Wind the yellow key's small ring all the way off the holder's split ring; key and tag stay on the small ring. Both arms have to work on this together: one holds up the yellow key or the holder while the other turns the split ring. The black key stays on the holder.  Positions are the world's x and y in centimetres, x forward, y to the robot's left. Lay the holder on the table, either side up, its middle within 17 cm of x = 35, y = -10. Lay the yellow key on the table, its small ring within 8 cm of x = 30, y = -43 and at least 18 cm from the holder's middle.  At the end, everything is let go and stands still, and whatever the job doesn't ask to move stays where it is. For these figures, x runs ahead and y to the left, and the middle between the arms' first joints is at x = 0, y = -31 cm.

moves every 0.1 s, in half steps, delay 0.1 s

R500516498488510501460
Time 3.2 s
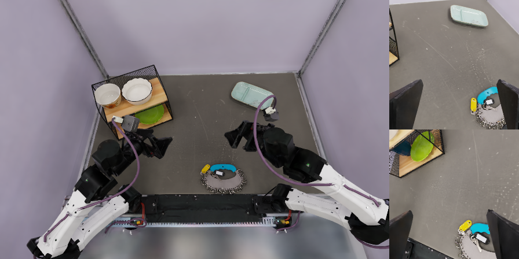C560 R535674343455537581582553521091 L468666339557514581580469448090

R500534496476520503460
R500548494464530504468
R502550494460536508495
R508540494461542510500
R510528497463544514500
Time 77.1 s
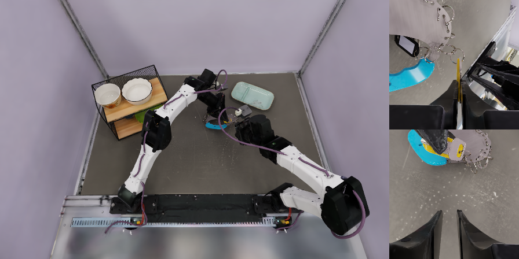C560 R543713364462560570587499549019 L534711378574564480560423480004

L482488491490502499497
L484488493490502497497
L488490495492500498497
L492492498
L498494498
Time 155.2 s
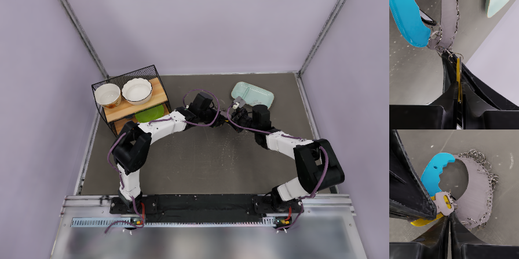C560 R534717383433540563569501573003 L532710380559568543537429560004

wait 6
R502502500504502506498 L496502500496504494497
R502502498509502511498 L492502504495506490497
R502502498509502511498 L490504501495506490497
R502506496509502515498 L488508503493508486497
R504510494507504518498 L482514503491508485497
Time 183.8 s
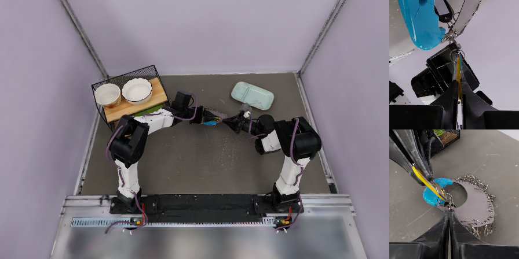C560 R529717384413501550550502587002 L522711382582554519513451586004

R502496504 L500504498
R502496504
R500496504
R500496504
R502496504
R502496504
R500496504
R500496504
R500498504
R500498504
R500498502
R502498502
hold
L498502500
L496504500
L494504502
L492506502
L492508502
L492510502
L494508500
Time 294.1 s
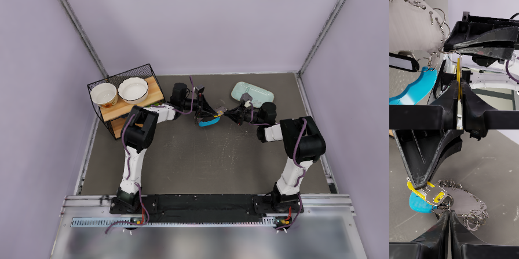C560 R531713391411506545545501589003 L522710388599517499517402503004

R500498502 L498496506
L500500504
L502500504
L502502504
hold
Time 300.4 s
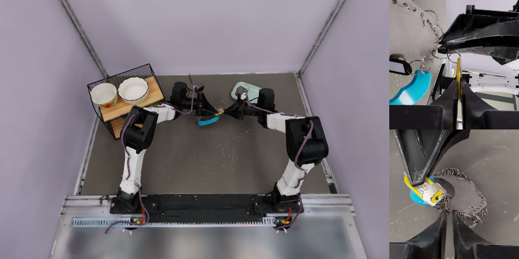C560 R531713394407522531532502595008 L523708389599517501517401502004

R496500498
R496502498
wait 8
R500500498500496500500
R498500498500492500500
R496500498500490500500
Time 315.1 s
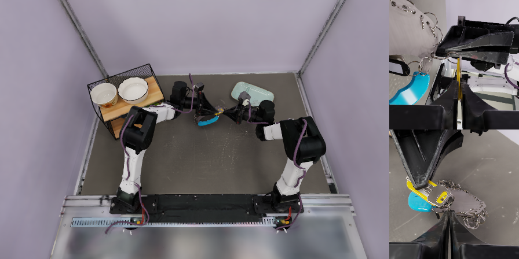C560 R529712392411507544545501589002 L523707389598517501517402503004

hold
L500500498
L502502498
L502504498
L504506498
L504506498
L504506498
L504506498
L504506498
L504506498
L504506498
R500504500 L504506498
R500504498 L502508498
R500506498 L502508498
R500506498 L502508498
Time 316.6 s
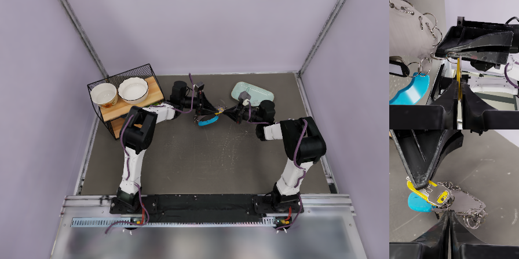C560 R529712392411507545545500589002 L523706389599517502517401502004

R500506498 L502510496
R500508498 L502510498
R500508498 L502510498
R500508498 L500510498
R500508498 L500510498
R500508498 L500512498
R500508498 L500516498
R500508498 L500518498
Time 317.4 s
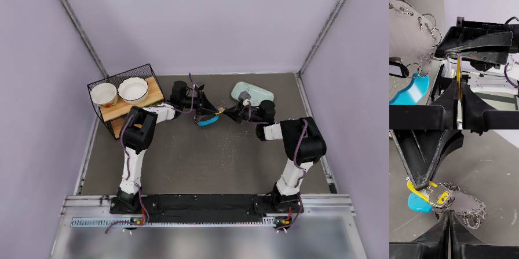C560 R529711393411507545545500589002 L523706389599516502516401501004

R500508498 L498520496
R500508498 L498524496
R500508498 L496526494
R500508500 L494526494494500502497
R500506500 L492526494494500504497
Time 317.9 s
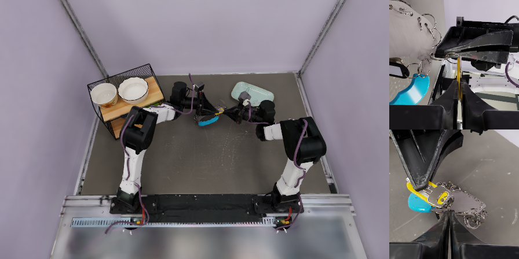C560 R529712392411507545545500589002 L523707389599515502515401499004

R500504500 L492524494494500504497
L494524496492500504497
L494522496494500504497
L494520498494500504497
L494520498494500504497
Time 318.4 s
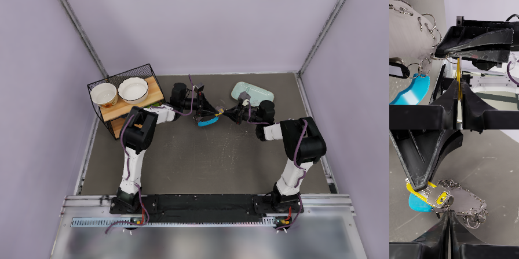C560 R529713392411508544545501590002 L523707388599515502515401499004

L494520498494500504497
L494518498494500504497
L496516498494500504497
L496514500494500504497
L496514500494500504497
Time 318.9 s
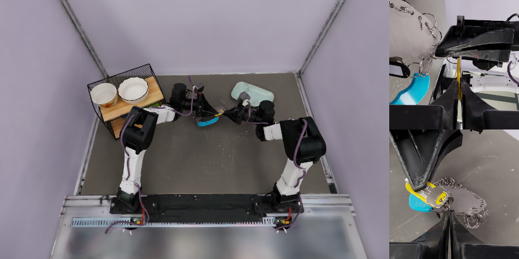C560 R529713392411508544544502590002 L523708388599515502515401500004

L496512500494500502497
R500496502 L496512500
R500496502 L498510500
R500494502 L498510500
R500494504 L498508500
R502494504 L498508500
R500494502 L500508498
R500492502 L500506498
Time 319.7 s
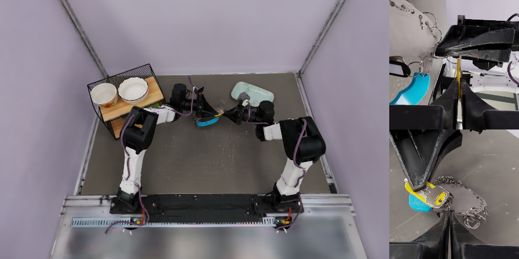C560 R529714392411509544544503590002 L523709388599516502516401501004

R500492502 L500504498
R500490504
R500490504
R500490502
R500492504
R500492504
R500492502
R500492502
R500492502
R500492502
R500492502
R500492502
R500492502
R500492502 L500504502
R500492502 L500508502
R500492502 L500510500
R498492502 L500512500
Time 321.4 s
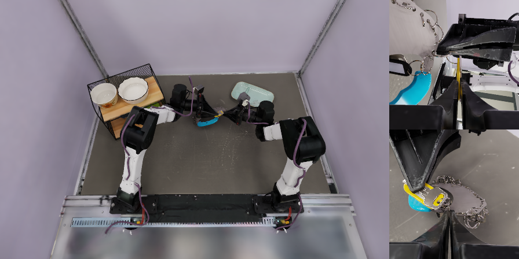C560 R529714392411509544545503589002 L523709387599516501516401502004

R498492500 L500512500
R498494500 L500512500
R500492500 L500510500
R500492500 L500510502
R498494500 L500510502
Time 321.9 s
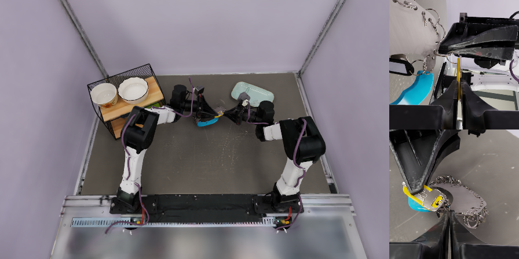C560 R529714392411509545545503589002 L523710387599515501515401501004

R498494500 L500510502
R498494500 L500508502
R500494500 L500508502
R500494500 L500508502
R498494500 L500506502
R498494500 L500506502
R498494500 L500506502
R500494502 L500506502
R500496502 L500506502
R500496502 L500504502
R500494502 L500504502
R500496502 L500504502
R500496502 L500504502
R500496502
R500496502
R500496502
R500496502
R500496502
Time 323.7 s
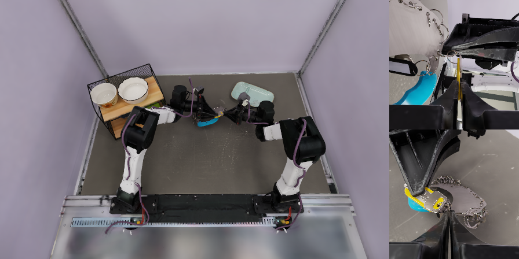C560 R529714392411509545545503589002 L523711387599516501516401502004

R500496502
R500496502
R500496502
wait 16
L498498498
L498496498
L498496496
L498494494
L498494492
L496494492
L496494492
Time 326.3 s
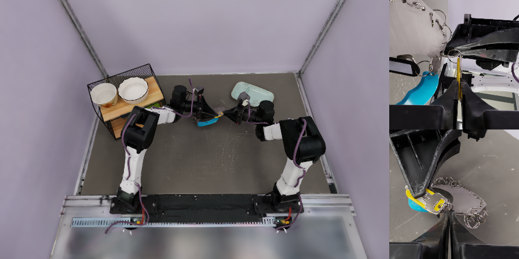C560 R529714392411509544545502590002 L523711387599516501516401503004

L496492494
L498488494
L498488496
L498488496
L498486496
L498486496
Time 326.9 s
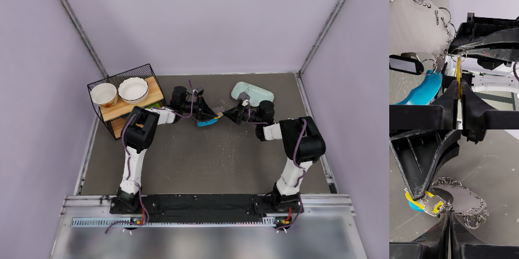C560 R529714392411509544544502590002 L523712387599517501517401504004

L500484498
L500484498
L500486500
L500486500
L500490500
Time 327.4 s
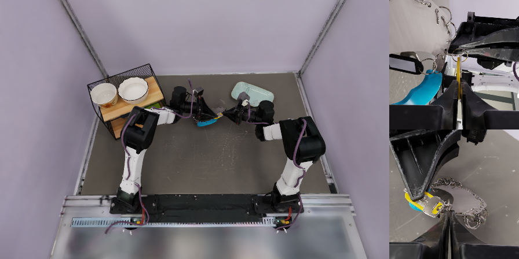C560 R529713392410508544544502590002 L522712386599517501517401504004

R500504500 L500492500
R500506498 L500494502
R502508498 L500496502
R502508498 L502496500
R500506498 L502496500
R500506498
R502506498 L500496502
R502506498 L500496502
R500506498
R500506498
R500506498
R500506498
R500506498
R500506498
R500506498
R500506498
R500504498
R500504498
R500504498
R500504498
R500504498
R500504498 L498498502
R500504498 L496498502
R500504498 L494498502
L494498500
L492498502
L490498501
L490498501
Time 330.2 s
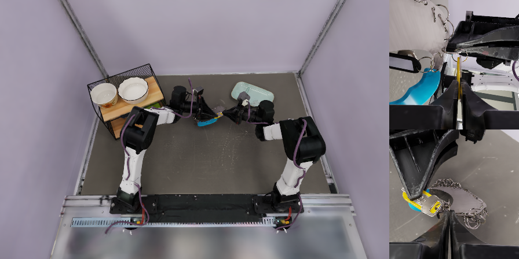C560 R529713392411508544544502590002 L522711386599516501516401503004

L490498501
L492498502
L494498502
L494498502
L494500502
L494500502
L496500502
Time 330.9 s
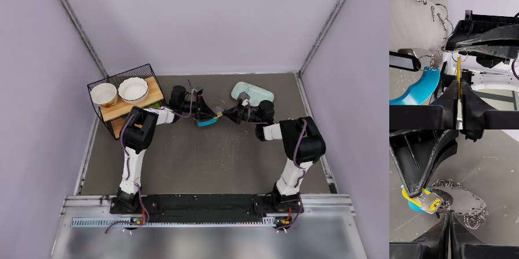C560 R529713392411508544544502590002 L522711386599516501516401502004

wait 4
L498500500
L496500502
L494500502
L494500504
L492502504
L490502505
L492502506
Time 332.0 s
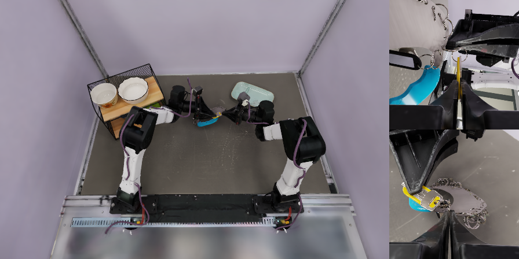C560 R529713392410508544544502590002 L521711386599516500516401502004

L494502504
L496502504
L496502504
L496502504
L496502504
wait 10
L498504498
L498504498
L496504498
L496504498
L494504496
L494504496
L494504496
L496506496
L496506496
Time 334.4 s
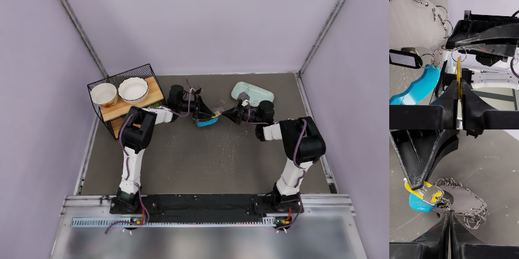C560 R529713391410508543544502590002 L519711387599516501516401502004

L496506494
L496506494
L498506496
R504500502 L500506498
R504500504 L500506498
R504500504 L502506498
R504500504 L502506498
R504500504 L500504498
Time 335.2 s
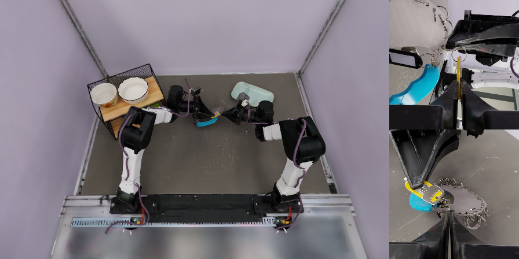C560 R528713391410508543543502590002 L519711387599516501516401502004

R504500504 L500504496
R504500504 L498506496
R504500504 L498506494
R504498504 L496504494
R504498504 L496504494
R504496506 L494504494
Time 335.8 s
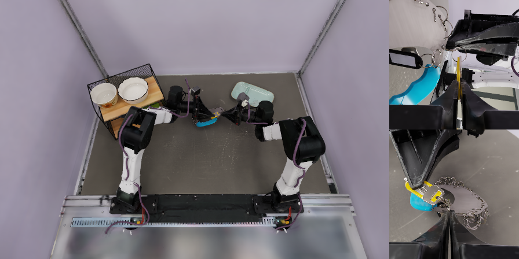C560 R528714391410508542542502591002 L519711386599516501516401501004

R506496506 L496502494
R506496506 L496502496
R506496508502506498498 L496502496
R506496508502506498498 L496502496
R506496508502506498498 L496502496
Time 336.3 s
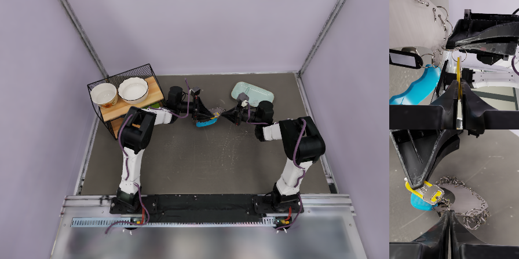C560 R528714390409509541542503591002 L519711386599516501516401501004

R506494508504506498498 L496500498
R507494510504506498498
R507494510504506500498
R507494510504506500498
R508494508504506498498
R507494510504506498498
R507494510504506498498
R507494510504506500498 L496500498
R507494510504506500498 L496500496
R507494510504506498498 L496500496
R509494513504506498498 L496500496
R509492513504506500498 L496498496
R511494515504506500498 L496498496
R511492515504506500498 L496498496
R511492515504506498498 L496498496
R511492515504506498498 L496498496
R511492515504506500498 L496498496
R509492515504506500498 L496498496
R511492515504506500498 L496498496
R511492515504506498498 L496498496
R511492515504506498498 L496498496
R511492515504506500498 L496498496
R511492515504506500498 L496498496
R509492515504506500498 L496498496
R511492515504506500498 L496498496
R511492515504506500498 L496498496
R511492515504506498498 L496498496
R513492517504506498498 L494498496
R515492519504506500498 L492498496
R517492521504506500498 L492498494
R517492523504506500498 L490498493
R521492525504506498498 L490498493
R522492529504506498498 L490498495
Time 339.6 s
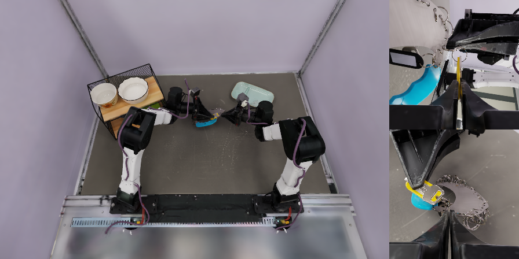C560 R528714390409509540541504591002 L518712385599516502516401502004

R522490531506508498498 L490496495
R522490531506508498498 L490496497
R522488531506508498498 L490496497
R522488533506508498498 L492494498
R522488533506508498498 L492494498
R522488533506508498498 L492494498
R522488531506510498498 L492494498
R522488531506510498498 L492494498
R522488531506510498498 L492494498
R522488531506510498498 L492494498
R524488531506510498498 L492494498
R522488531506510498498 L492494498
R524488531506510498498 L492494498
R522488531506510498498 L492494496
R522488531506510498498 L492494498
R522488531506510498498 L490494499
R522488531506510498498 L490494501
R524488531506510498498 L490494503
R522488531506510498498 L488494503
R522488531506510498498 L488494505
R522488531506510498498 L488494505
R524488531506510498498 L488494505
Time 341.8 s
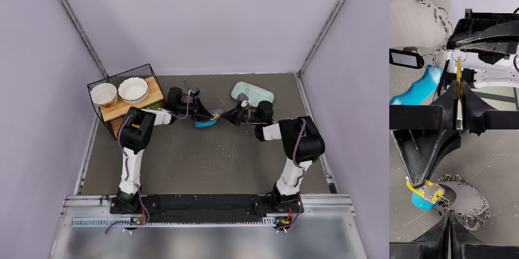C560 R527715390409509539540505592002 L518712385599516502516401501004

R524488531506510498498 L488494505
R524488533506510498498 L490494503
R522488531506510498498 L490494503
R522488531506510498498 L490494503
R524488531506510498498 L490494503
R524488533506510498498 L490494503
R522488531506510498498 L490494503
R522488531506510498498 L490494503
R522488531506510498498 L490494503
R522488533506510498498 L490494503
R522488531506510498498 L490494503
R524488533506510498498 L490494503
R524486531506510498498 L488492505
R524486531506510498498 L488494507
R524486531506510498498 L485492509
R526488531506510498498 L485492511
R526486531506510498498 L483494511
R526486531506510498498 L483492513
R526486529506510498498 L483494513
R526488529506510498498 L483494511
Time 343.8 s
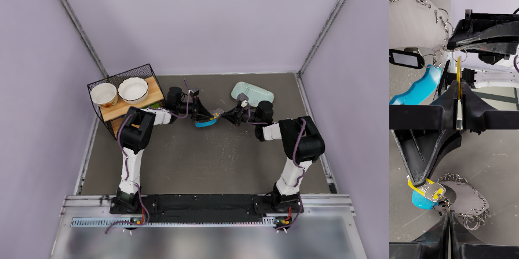C560 R528715390409509540540504592002 L518712386599517502517401501004

R526488529506510498498 L483494511
R526488529506510498498 L483494511
R526488529506510498498 L483494511
R526488529506510498498 L483494509
R526488529506510498498 L485494509
R526488529506510498498 L485494509
R526488529506510498498 L485494509
R526488529506510498498 L485494509
R526488529506510498498 L485494509
R526488529506510498498 L485494509
R526488529506510498498 L485494509
R526488529506510498498 L485494509
R526488529506510498498 L483494511
R526488529506510498498 L483494511
R526488529506510498498 L481494511
R526488529506510498498 L479496511
R526488529506510498498 L479496513
R526488529506510498498 L479496513
R526488529506510498498 L479496513
R526488529506510498498 L479496513
R526488529506510498498 L479496513
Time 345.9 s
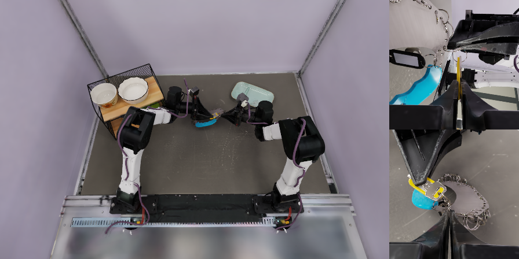C560 R527715390409509539540504592002 L517712386599517502517401501004

R526488529506510498498 L479496513
R526488529506510498498 L479496513
R526488529506510498498 L479496511
R526488529506510498498 L479496511
R526488529506510498498 L479496511
R526488529506510498498 L479496511
R526488529506510498498 L479496511
R526488529506510498498 L479496511
R526488529506510498498 L479496511
R526488529506510498498 L479496511
R526488529506510498498 L479496511
R526488529506510498498 L477496513
R526488529506510498498 L477496513
R526488529506510498498 L475496513
R526488531506510498498 L473498513
R526488531506510498498 L473498515
R526488531506510498498 L471498514
R526488531506510498498 L471498514
R528490532506512498498 L473498515
R528490532506512498498 L473498515
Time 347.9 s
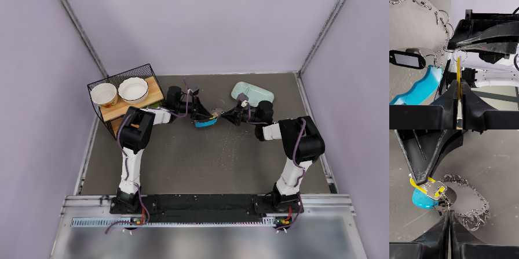C560 R527714389408509538539504592002 L517712386599517501517401500004

R528490532506512498498 L473498515
R528490532506512498498 L473500515
R528490532506512498498 L473500515
R528490532506512498498 L473500515
R528490532506512498498 L473498515
R528490532506512498498 L473500513
R528490532506512498498 L473500513
R528490532506512498498 L473500513
R528490532506512498498 L473498515
R528490532506512498498 L473500513
R528490532506512498498 L473500513
R528490534506512498498 L473500515
R530490534506512498498 L471500514
R530490534506512498498 L469500514
R530490536506512498498 L469502514
R532490536506512498498 L467502514
R532490538506512498498 L467502514
R534490538506514498498 L467502514
R534490538506514498498 L467502514
R534490538506514498498 L467502514494500500497
R534490538506514498498 L467502514494500500497
R534490538506514498498 L469502514494500500497
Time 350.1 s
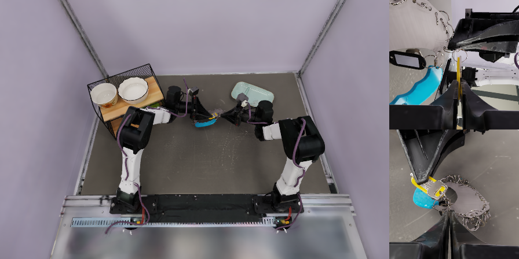C560 R527714389408509538538504592002 L516712386599516501516401499004

R534490538506514498498 L469502514492500500497
R534490538506514498498 L469502516492500500497
R534490538506514498498 L469502516492500500497
R534490538506514498498 L469502516492500500497
R534490538506514498498 L469502514492500500497
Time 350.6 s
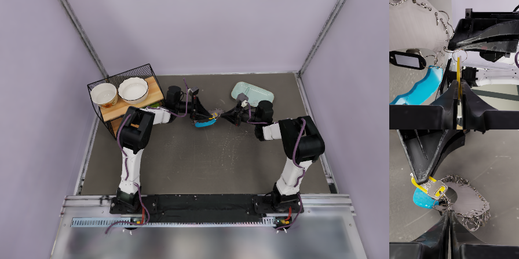C560 R527714389408509538538504592002 L516712386599517501517401499004

R534490538506514498498 L469502514492500500497
R534490538506514498498 L469502514492500500497
R534490538506514498498 L469502516492500500497
R534490538506514498498 L469502516492500500497
R534490538506514498498 L467502514492500500497
R536490540506514498498 L465502514492500500497
R536490540506514498498 L463502514492500500497
R538490540506514498498 L461504514492500500497
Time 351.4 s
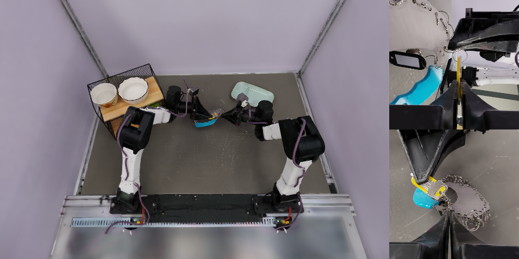C560 R527714389408509537538504592002 L516712386599517501517401498004

R538490540506516498498 L459504516492500500497
R540490540506516498498 L459504516492498500497
R540490542506516498498 L459502516492498500497
R540490542506516498498 L459502516490498499497
R540490542506516498498 L459504516490498499497
R540490542506516498498 L461504516490498499497
R540490542506516498498 L461504516490498499497
R540492542506518498498 L461504516490498499497
R540492542506518498498 L461504516490498499497
R540492542506518498498 L461504516490498499497
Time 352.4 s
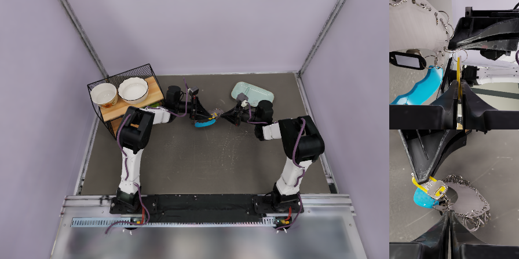C560 R527714389407508536537504593002 L516712386599516500516401497004

R540492542506518498498 L461504516490498499497
R540492542506518498498 L461504516490498499497
R540492542506518498498 L461504516490498499497
R540492542506518498498 L461504516490498499497
R540492542506518498498 L461504516490498499497
R540490542506518498498 L461504516490498499497
R538492540506518498498 L465504514490498499497
R536492538504518498498 L469504512490498499497
R534492536504518498498 L473502511490498499497
R534492536504518498498 L475502511490498499497
R532492534504518498498 L479502509490498499497
R530492534504518498498 L484502507490498499497
R528492532504518498498 L488500507490498499497
R526492529504518498498 L490500505490498499497
R525492527504518498498 L494500504490498499497
R523492527504518498498 L498500504492498500497
R521492525504518498498 L502500502492498500497
R521492523504518498498 L504500500494498500497
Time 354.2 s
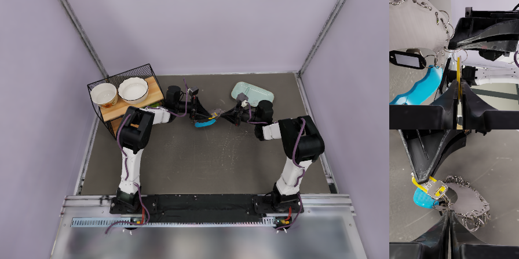C560 R527714389407508537537504593002 L516712386599516500516401499004

R519494523504516498498 L504500500494498500497
R519494521502516498498 L504502498494500500497
R519494521504516498498
R519494521502516498498
R519494521502516498498
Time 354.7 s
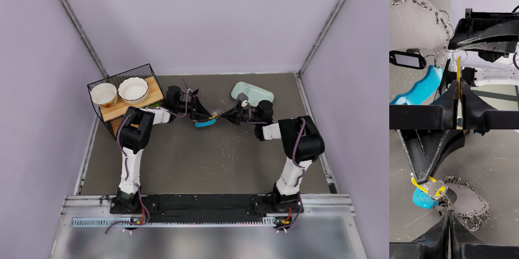C560 R527714389408508538538503593002 L516712386599516501516401500004

R519494521502516498498
R519494521502516498498
R519494521502516498498
R519494521502516498498
R519494521502516498498
R519494521502516498498
R519494521502516498498
R519494521502514498498
R519494521502514498498
R517494519502514498498 L504500496
R517494519502514498498 L504500496
R515494517502514498498 L506502496
R515494517502514498498 L508502494
R513494517502514498498 L508502494
R513494515502514498498 L510500493
R511494513502514498498 L510500493
R509494513502514498498 L513500491
R509492513502514498498 L510500493
R509490513502512498498 L510498493
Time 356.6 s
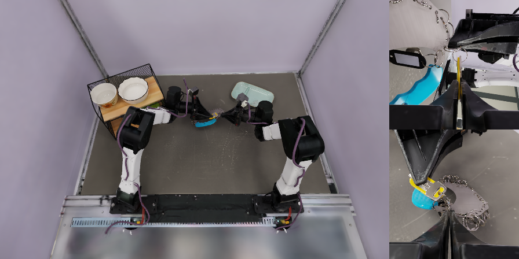C560 R527714390408508539539503592002 L517712386599517502517401500004

R509490513504512498498 L510498493
R509490511504510498498 L510496493
R509490511504510498498 L508498492
R509490511502510498498 L508498492
R509490511502510498498 L508498492
R509490511502510498498 L508498492
R509490511502510498498 L508498492
R509490511502510498498 L508496492
R509490511502510498498 L508496492
R509490511502510498498 L508498492
R509490511502510498498 L508496492
R509490511502510498498 L508498492
R507490510502510498498 L510498493
R508490508502510498498 L512496493
R506490506502510498498 L515496491
R504490506502510498498 L517498491
R504490504502510498498 L519496491
R502490502502508498498 L521496489
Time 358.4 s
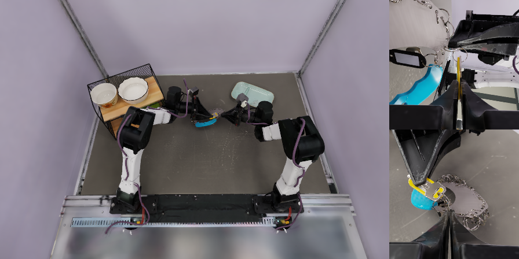C560 R527714390409509540541503591002 L517712386599517502517401501004

R500490500504508498498 L521496489
R498490500504506498498 L521496489
R498490500502506500498 L519496491
R498488500 L519496491
R498490500 L518496493
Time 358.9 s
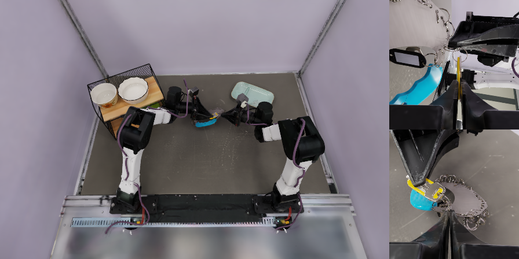C560 R527714390410509542543502590002 L517712386598517503517401502004

R498490500 L516496493
R498490498 L516498493
R498490498 L514498493
R496494498 L508500498
R494496498 L504502500
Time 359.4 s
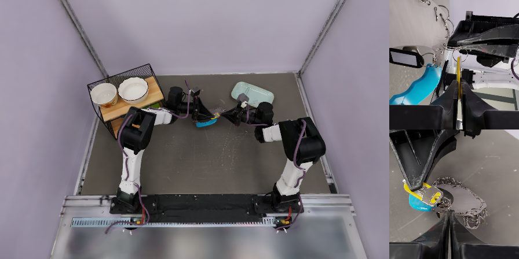C560 R528713390411508545545501589002 L519711386599516502516401502004

R494500496 L504504500
R496500496 L502504500
R496500496 L502504500
R496500496
R496498496
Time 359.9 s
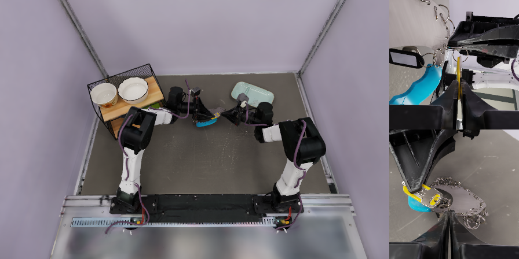C560 R528713391412509546546502589002 L519712386599516502516401502004

R496498496
R496498494
R496496496
R496496496
R496498496
R496498496
R496498496
R496498496
R496498498
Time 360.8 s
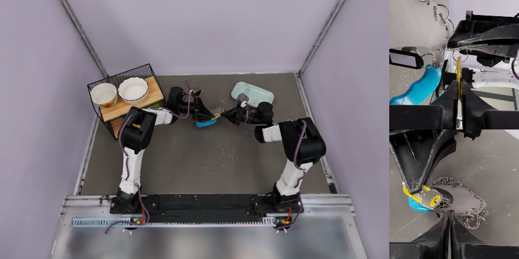C560 R528713390411509545545502589002 L519712385599516501516401502004

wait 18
L502500500
L506500500
L508500498
L510500499
L510500497
L512498497
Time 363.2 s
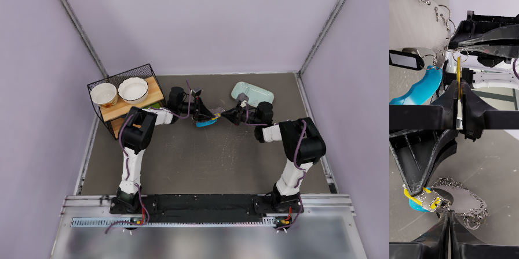C560 R528713391411509545545502589002 L520712385599516501516401502004

L512498497
L512498495
L512496495
L512496495
L510496495
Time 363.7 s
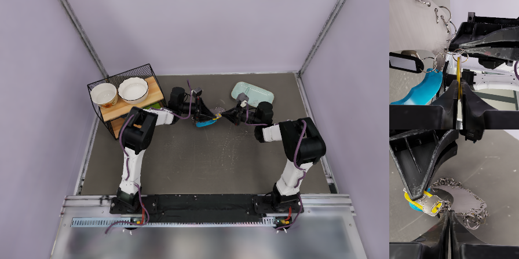C560 R528713391411509545545502589002 L521712385599517502517401502004

L510494495
L508494494
L508496494
L506496496
L504496496
